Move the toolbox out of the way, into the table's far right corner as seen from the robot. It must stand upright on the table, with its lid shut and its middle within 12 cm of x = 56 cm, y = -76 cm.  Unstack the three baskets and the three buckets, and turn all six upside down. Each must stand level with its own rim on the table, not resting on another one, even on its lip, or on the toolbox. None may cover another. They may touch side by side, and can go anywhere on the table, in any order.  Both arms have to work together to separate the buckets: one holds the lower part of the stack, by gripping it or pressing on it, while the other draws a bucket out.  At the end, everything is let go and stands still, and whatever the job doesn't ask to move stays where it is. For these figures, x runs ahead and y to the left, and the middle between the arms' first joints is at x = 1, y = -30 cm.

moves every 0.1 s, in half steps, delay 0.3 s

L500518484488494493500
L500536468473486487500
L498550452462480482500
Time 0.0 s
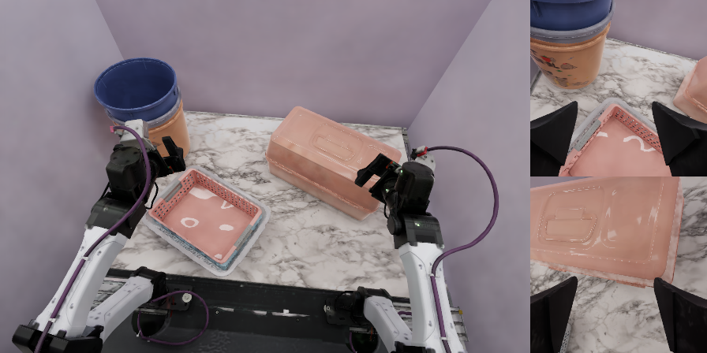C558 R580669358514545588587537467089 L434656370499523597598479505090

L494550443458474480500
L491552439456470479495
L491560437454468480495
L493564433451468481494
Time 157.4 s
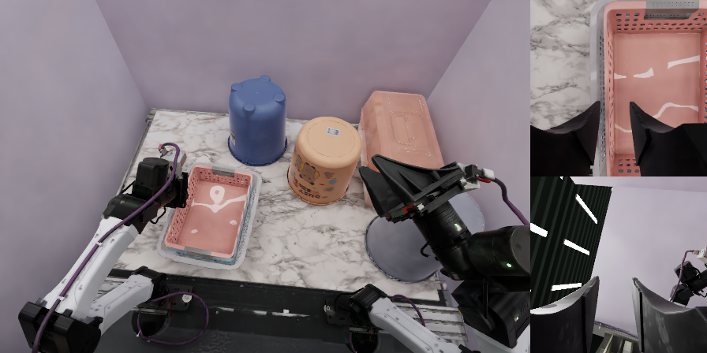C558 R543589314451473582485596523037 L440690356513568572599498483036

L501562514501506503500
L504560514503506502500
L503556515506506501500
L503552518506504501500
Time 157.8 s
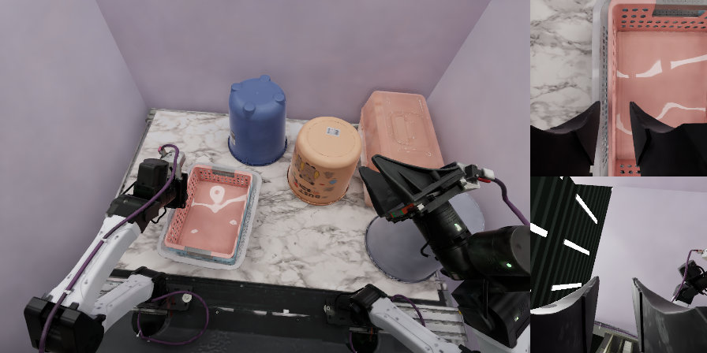C558 R543589314451473582485596523037 L439696358513570570599498484036

L503550518506504501500
L503536515506504501500
L503522511506504501500
L501508510508504502500
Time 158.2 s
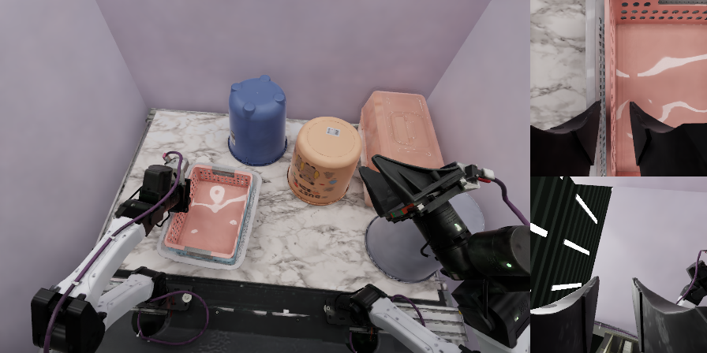C558 R543589314451473582485596523037 L439704359513570570599498483036

L500506507505502503500
L496510502503502502480
L493512500502502504480
L488512500501502503470
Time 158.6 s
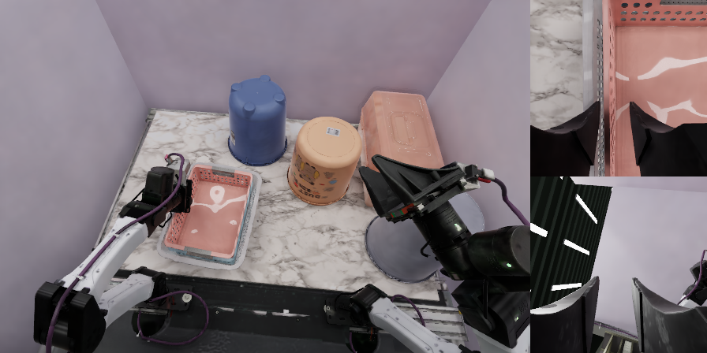C558 R543589314451473582485596523037 L439706360514569571599497483036

L488510500501504503482
L494508499501504503491
L495510497500504504494
L495510497501504505494
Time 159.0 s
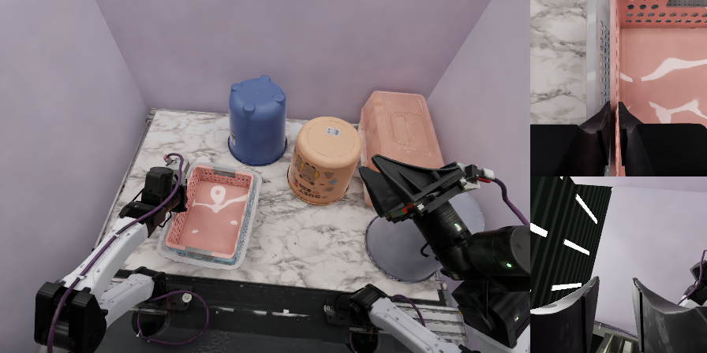C558 R543589314451473582485596523037 L438706361514569571599497484008

L495510497501504505494
L477508500501504505494
L461504503501504505494
L457494503498502499494
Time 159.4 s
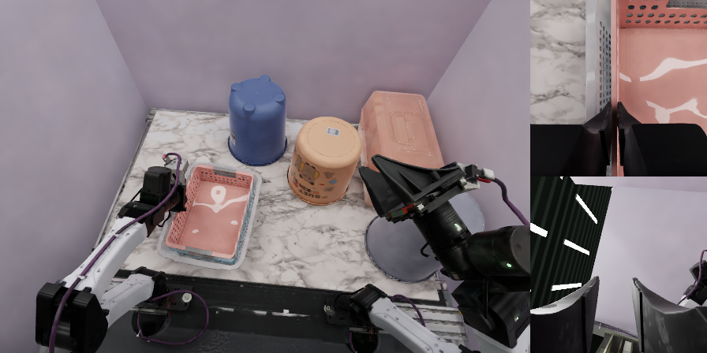C558 R543589314451473582485596523037 L438706361515568571598495483007

L461484500496502495494
L478466499496504491494
L489448498495504488494
L499424502497504489495
